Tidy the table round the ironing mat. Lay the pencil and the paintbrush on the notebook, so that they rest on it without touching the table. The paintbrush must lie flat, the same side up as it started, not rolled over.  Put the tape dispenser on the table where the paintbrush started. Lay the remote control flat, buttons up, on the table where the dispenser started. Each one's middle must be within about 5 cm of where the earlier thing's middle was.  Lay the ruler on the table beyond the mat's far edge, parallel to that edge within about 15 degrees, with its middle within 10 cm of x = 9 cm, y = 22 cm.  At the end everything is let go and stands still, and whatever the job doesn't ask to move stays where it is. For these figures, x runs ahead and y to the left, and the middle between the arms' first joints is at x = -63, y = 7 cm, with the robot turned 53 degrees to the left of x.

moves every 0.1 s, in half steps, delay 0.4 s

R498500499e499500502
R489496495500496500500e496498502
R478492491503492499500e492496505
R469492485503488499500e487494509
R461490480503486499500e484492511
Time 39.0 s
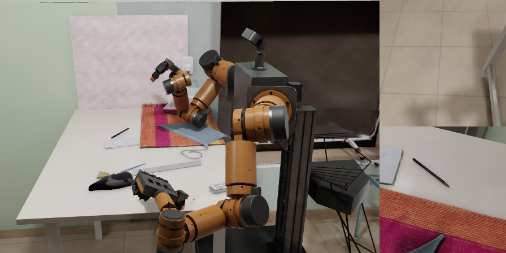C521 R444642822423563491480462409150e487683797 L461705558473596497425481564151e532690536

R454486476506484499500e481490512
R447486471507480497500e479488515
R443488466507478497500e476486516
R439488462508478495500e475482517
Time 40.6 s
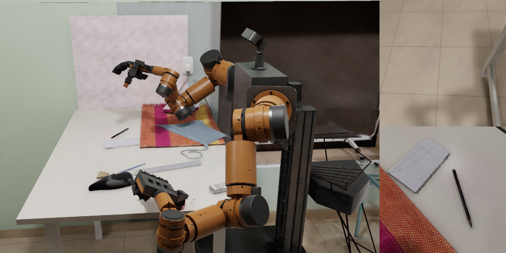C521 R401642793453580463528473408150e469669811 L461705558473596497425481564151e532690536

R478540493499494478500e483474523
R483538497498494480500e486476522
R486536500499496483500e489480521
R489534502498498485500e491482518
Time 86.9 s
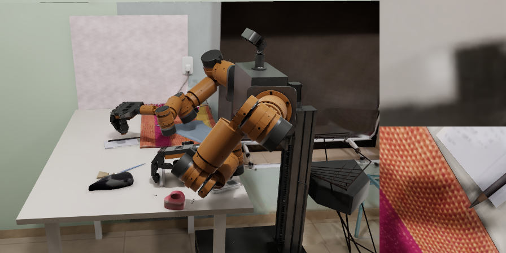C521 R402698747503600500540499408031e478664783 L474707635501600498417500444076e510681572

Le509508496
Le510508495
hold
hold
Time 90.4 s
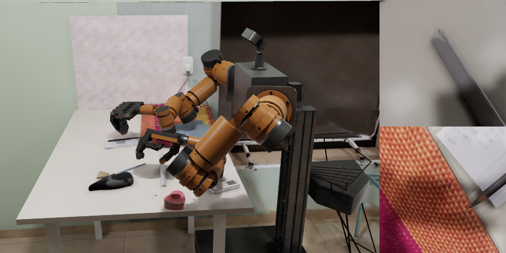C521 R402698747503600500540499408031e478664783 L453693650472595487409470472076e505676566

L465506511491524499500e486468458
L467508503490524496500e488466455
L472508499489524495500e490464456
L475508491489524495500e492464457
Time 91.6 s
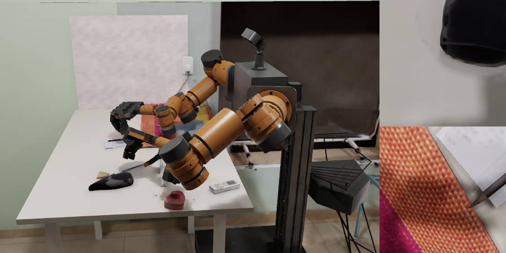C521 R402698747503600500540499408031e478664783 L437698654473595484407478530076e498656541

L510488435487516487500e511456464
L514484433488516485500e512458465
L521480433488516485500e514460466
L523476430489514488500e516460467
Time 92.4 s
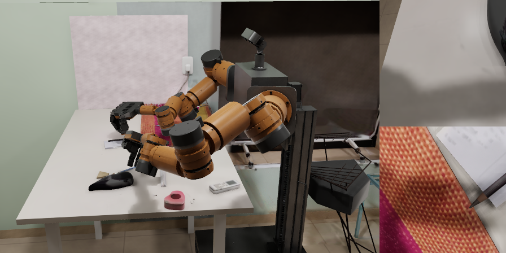C521 R402698747503600500540499408031e478664783 L442694631486595473418505558076e502638524

L536468428489510488500e521468478
L538468429489510488500e521470478
L536468433490508489500e522472481
L535468437490506489500e521474482
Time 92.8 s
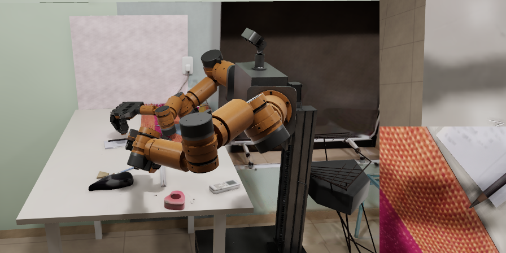C521 R402698747503600500540499408031e478664783 L451687614495594465428520566076e507629517

L536470440490506489500e520476484
L534470443492506490500e519480486
L532472449494506491500e517482487
L528476456494506494500e516484489
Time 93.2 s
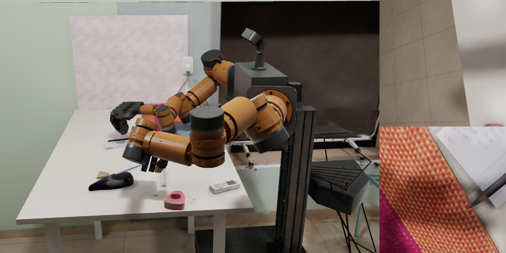C521 R402698747503600500540499408031e478664783 L460680599501591458435532569076e511623513

L525480461494504494500e515486491
L522482469494502494500e511488493
L516486475e509492494
L510490480497502498500e508494495
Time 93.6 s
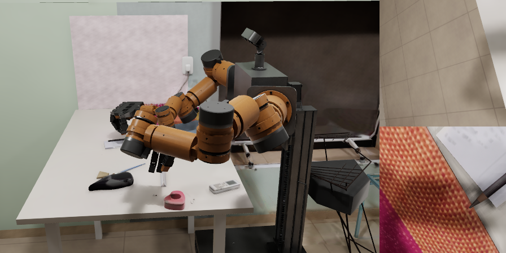C521 R402698747503600500540499408031e478664783 L468674588505588453441541570076e515618510

L507496488e503496499
Le500498500
hold
hold
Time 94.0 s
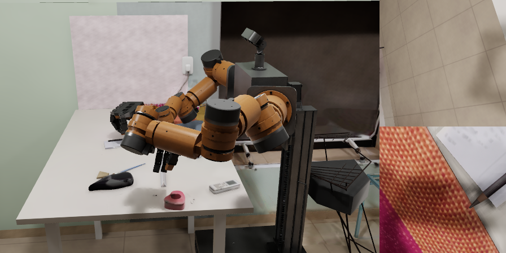C521 R402698747503600500540499408031e478664783 L472671581507586450444545570076e517616509

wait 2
R498496492498496503500e498500503
R494486465497486505500e493498507
R492474434496470507500e490494508
R497462404495458511500e486494515
R513460383496448514500e482490517
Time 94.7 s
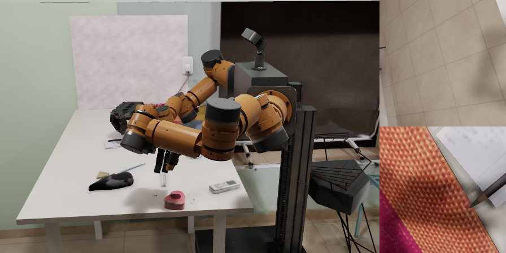C521 R402697747502600500540499409031e477664783 L472670581507586449445546570076e518616509

R535460366497438512500e477488521
R562466361501432510500e478486524
R589478367504430509500e478486524
R613496382505430508500e478486524
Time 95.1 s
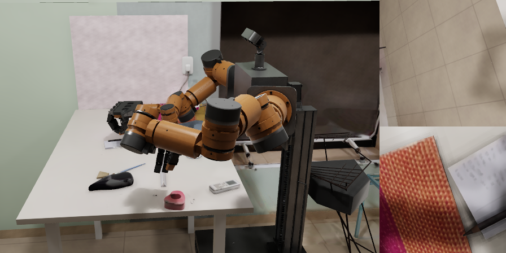C521 R401693733497600497558499419031e476663784 L472670581507586449445546570076e518616509

R630510403508432505500e480486525
R639522427511438502500e482488522
R634530450511444498500e484490521
R617530472509454496500e485490519
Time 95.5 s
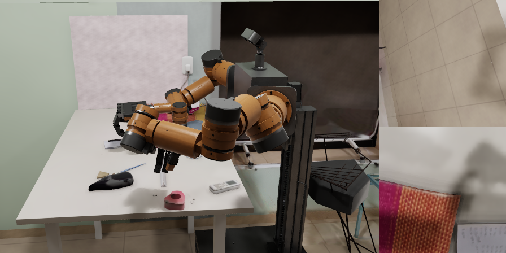C521 R418686700492599493593505464031e471660790 L472670580507586449445546570076e518616509

R588524487508468498500e490492512
R553516495506480499500e496496507
R520506498501492498500e498500503
hold
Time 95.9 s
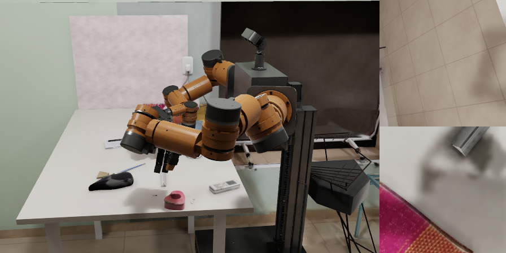C521 R444690686493600496600507505031e467658794 L472670580507586449445546570076e518616509

hold
hold
hold
L497518498500500500540
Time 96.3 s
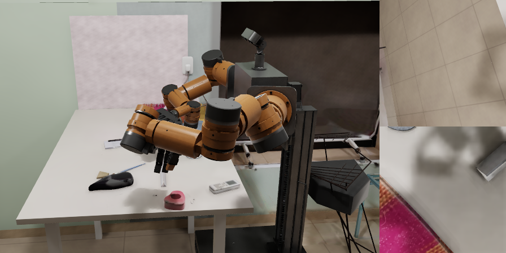C521 R456693684495600499598505521031e466657796 L472670580507586449445546570076e518616509

L495534497500502500540
L496548495501504498540
L497558498501502498535
L499562497501500498518
L499562497
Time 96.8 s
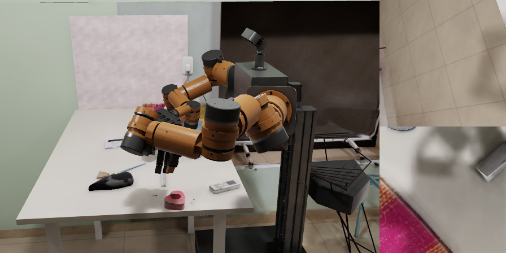C521 R456693684495600499598505521031e466657796 L472672580507586449445546570102e518616509

L501556498
L501550498498502499500
L501538498
L502528501
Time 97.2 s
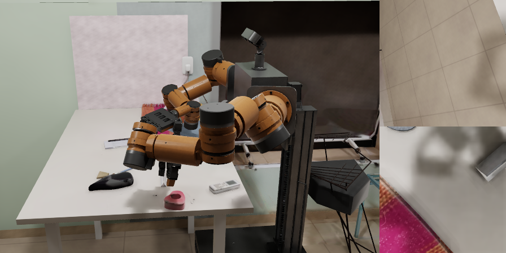C521 R456693684495600499598505521031e466657796 L471685579506586450446545571151e517619509

L501514510
L498502518
L496500533
L494500546
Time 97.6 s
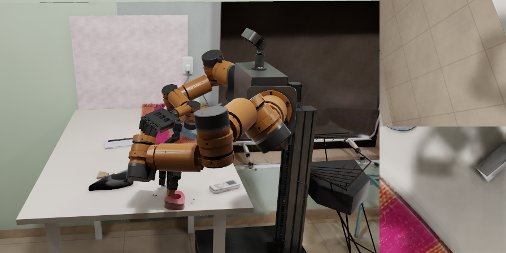C521 R456693684495600499598505521031e466657796 L471694579506586449447546571151e517622509

L495498549
L495498549
L493500548
L493500548
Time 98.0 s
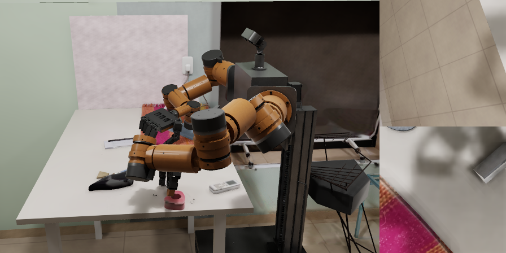C521 R456693684495600499598505521031e466657796 L470696584507586449447546571151e514624511

L495498549
L495498549
L494500546e477526526
L496500544e480526525
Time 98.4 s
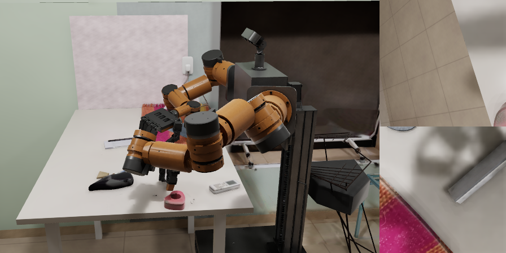C521 R456693684495600499598505521031e466657796 L469696593506586449447546571151e510628515

L497500531
L496498521
L500494512
L500490504
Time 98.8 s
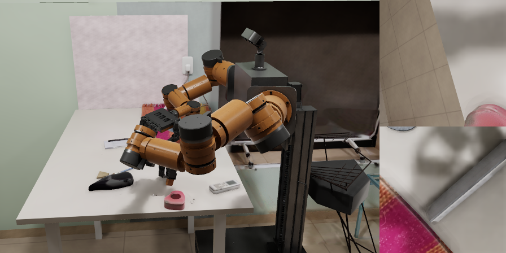C521 R456693684495600499598505521031e466657796 L468695603506586449447546571151e504632520

L499484502
L498480503
L498482503
L500482504e498508503
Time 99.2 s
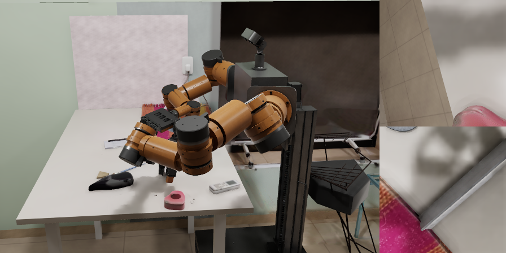C521 R456693684495600499598505521031e466657796 L468695608506586449447546571150e502633523

L501486503e498512503
L499492502
L500496500
hold
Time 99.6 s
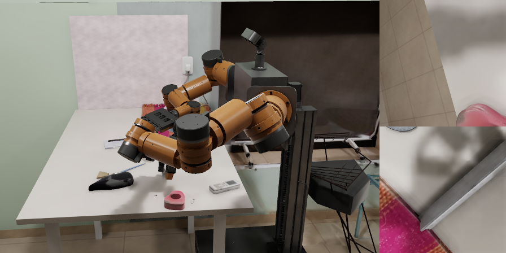C521 R456693684495600499598505521031e466657796 L468691609506586449447546571150e501632523

hold
hold
L501500491
L502502482
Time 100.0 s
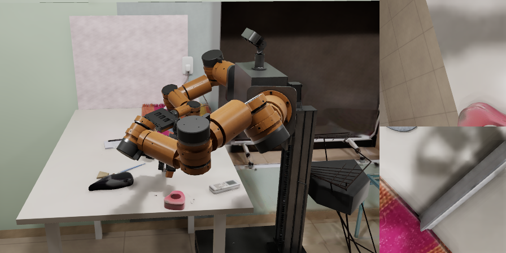C521 R456693684495600499598505521031e466657796 L468690609506586449447546571150e501633524

L501512479
L502522482
L504524490
L501524498
L500516507
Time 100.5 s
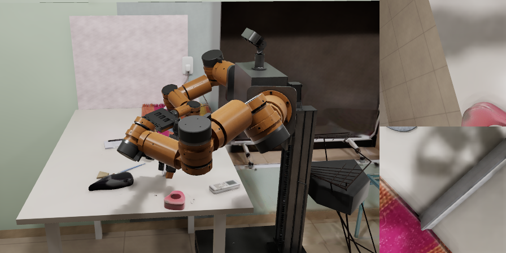C521 R456693684495600499598505521031e466657796 L468690607506586449447546571151e502633522

L500508514
L498502518
L497500517
L497500512
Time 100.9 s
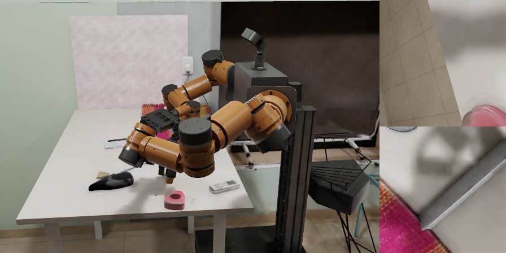C521 R456693684495600499598505521031e466657796 L468694605506586449447546571151e503634521

L499500509
L500496504
L501490503
L501484503
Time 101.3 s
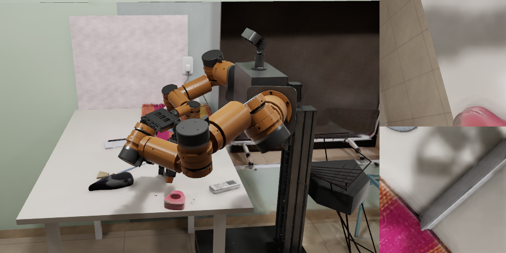C521 R456693684495600499598505521031e466657796 L468695608506586449447546571150e502636523

L499482502
L499482502
L499482502
L499486502
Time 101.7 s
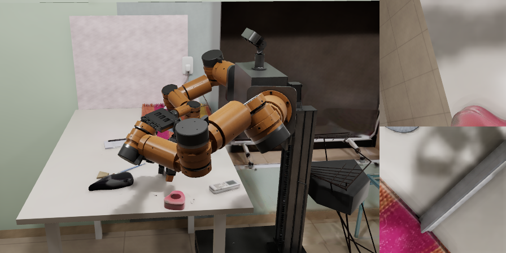C521 R456693684495600499598505521031e466657796 L468694609506586449447546571150e501635524

L499490502
L499494502e499510502
Le499512502
hold
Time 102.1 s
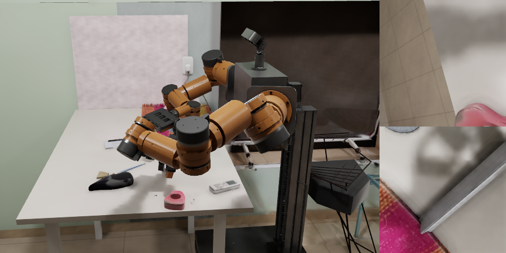C521 R456693684495600499598505521031e466657796 L468690610506586449447546571150e501634524

hold
hold
R507520500500500504525
R514538500498500506525
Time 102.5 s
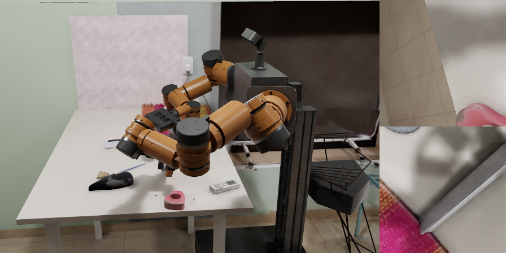C521 R456693684495600499598505521031e466657796 L467689610506586449447546571150e500635525

R518548502500500504508e532556506
R516552501e539564510
R512544500
R503532502
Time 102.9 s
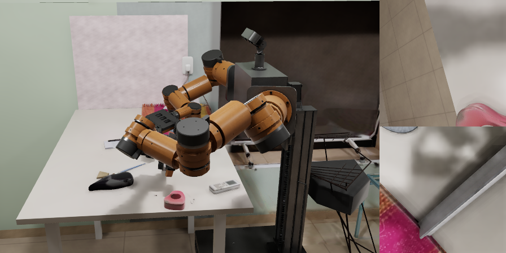C521 R457695684494600498598506521048e466658796 L468689610506586449447546571150e500635525

R500518500
R500510500e518526509
Re518526509
hold
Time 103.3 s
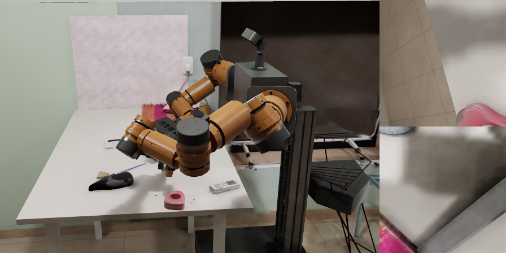C521 R460704684492600498597508521055e472667797 L468689610506586449447546571150e500635525

hold
hold
hold
Re484476492
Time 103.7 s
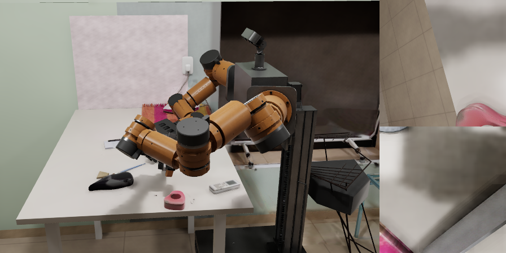C521 R460707684492600498597508521055e475671798 L468689610506586449447546571150e500635525

Re469452482
Re473456483
hold
hold
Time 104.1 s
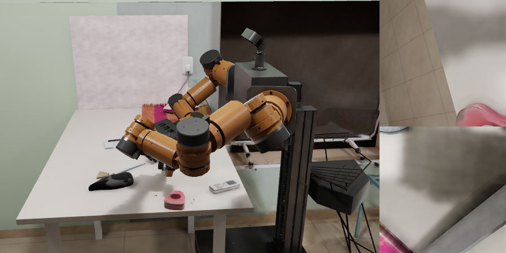C521 R460707684492600498597508521055e474671798 L468689610506586449447546571150e500635525

hold
hold
hold
hold
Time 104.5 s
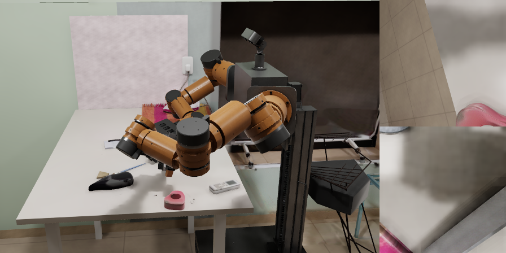C521 R460707684492600498597508521055e471665796 L468689610506586449447546571150e500635525

hold
R496500500499500502487
R491502499499500502487
R493502500e513524513
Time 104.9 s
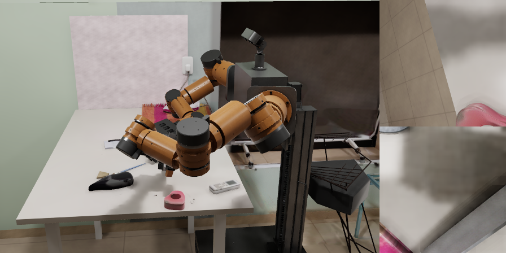C521 R460707684492600498597508521055e471664795 L468689610506586449447546571150e500635525

R496500500e519532515
R497504501501500498494
R497502501500500500495
R500500500500500500496e515520507
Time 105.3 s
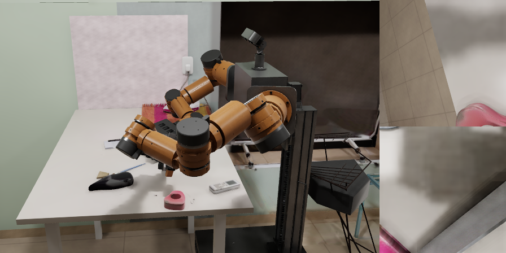C521 R459707684491600498597509521042e471664796 L468689610506586449447546571150e500635525

Re516524508
R500502500498502499495
R500502500
hold
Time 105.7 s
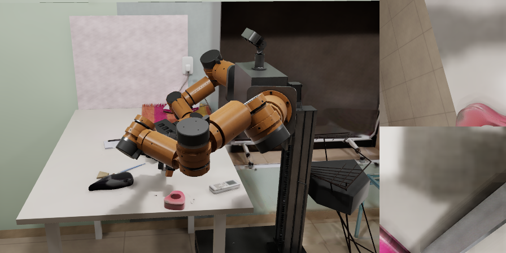C521 R458707684491600498597509521035e472668798 L468689610506586449447546571150e500635525

hold
hold
hold
hold
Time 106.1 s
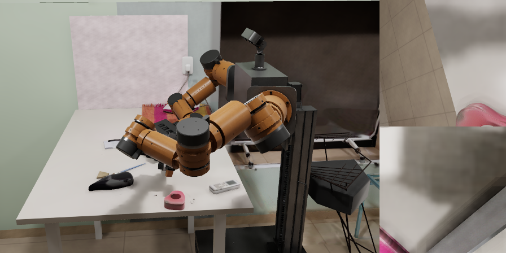C521 R458708684491600498597509521025e474670798 L468689610506586449447546571150e500635525

hold
hold
L502500485
L504500472
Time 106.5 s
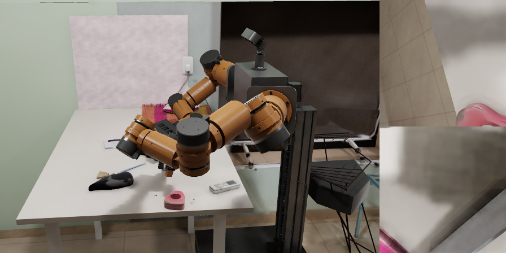C521 R458708684491600498597509521026e475671799 L468689610506586449447546571151e501635524

L506494461
L506486454
L504464456
L505444463
L503438473
L501440479
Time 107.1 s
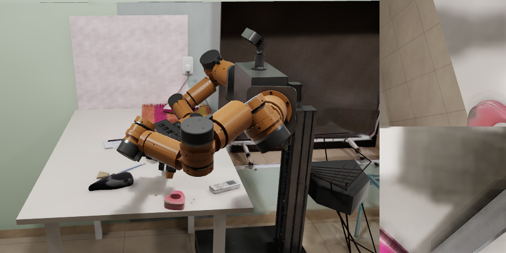C521 R458708684491600498597509521026e475671799 L468688604506586449447546572151e503633521

L499466490
L498492496
hold
hold
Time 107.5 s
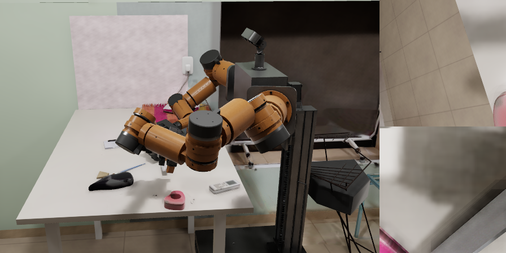C521 R458708684491600498597509521026e475671799 L470678597506586449447546571151e506627517

hold
hold
R499472497e481476493
R499424497e455430478
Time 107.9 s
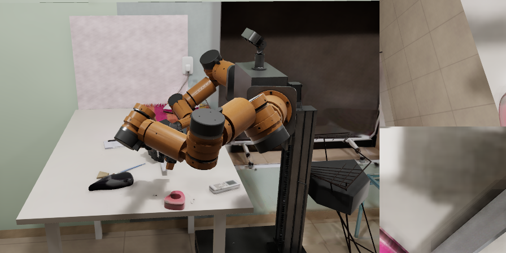C521 R458708684491600498597509521026e474670798 L469674596506586449447546571151e506626517

R500416500e452420479
R500456500e477458492
R500490500
hold
hold
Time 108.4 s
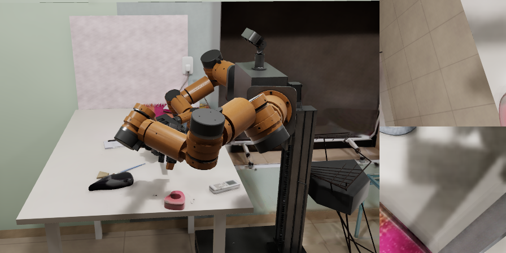C521 R458699684491600498598509520026e470664796 L469674596506586449447546571151e506625517

hold
R497490501
R496478502
R475462506499494497500e492506531
R456452510499490497500e484506551
R433462519498488496500
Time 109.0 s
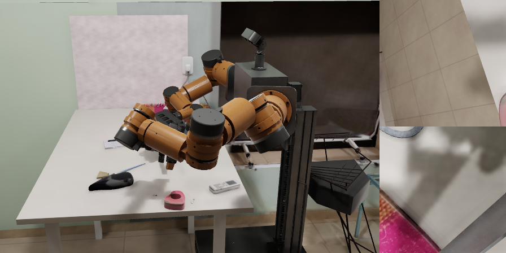C521 R458695684491600498597509521026e468659795 L469674596506586449447546571151e506625517

R420476522497484498500
R413484525498486499500e485498576
R417490526501486498500e498512563
R424496523499486497500
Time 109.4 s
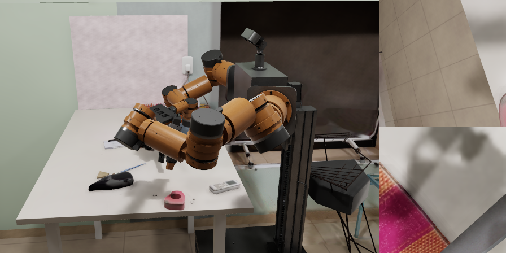C521 R454688685492600498597508525026e466659800 L469674596506586449447546571151e506625517

R425498521498488499500
R431498520499488497500
R436498519499488497500
R447498516498492499500e511524505
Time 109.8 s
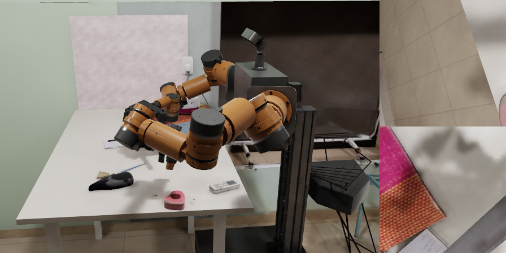C521 R436684690495600496592507539026e462658817 L469674596506586449447546571151e506625517

R459498512500494500500e511522498
R475498506
R486498503499498497500
R494500501
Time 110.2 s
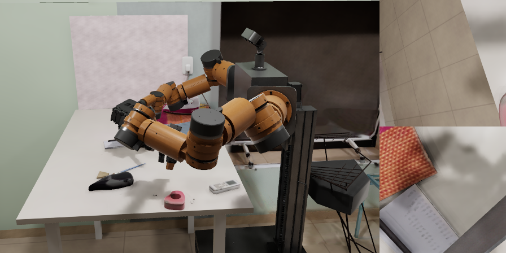C521 R422684694496600495588506547026e462658823 L469674596506586449447546571151e506625517

hold
hold
hold
R497494501e502502501
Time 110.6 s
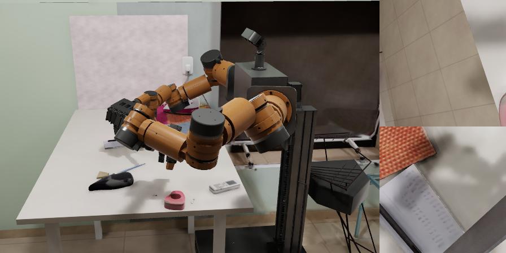C521 R417684695497600495587505550026e463661822 L469674596506586449447546571151e506625517

R491478506496498502500e500502507
R489458514492496502500e498498518
R475442529491496506500e496494526
R470428540490494508500e497492531
R467424555491494506500e496492536
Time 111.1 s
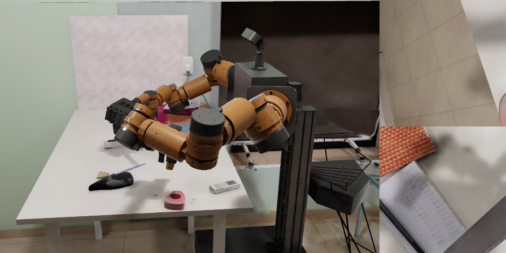C521 R416682695497600494586506550026e463660823 L469674596506586449447546571151e506625517

R462426571496496507500e499492539
R456434588499498509500e499492542
R455444604503500507500e502490546
R456458619509504501500e502488549
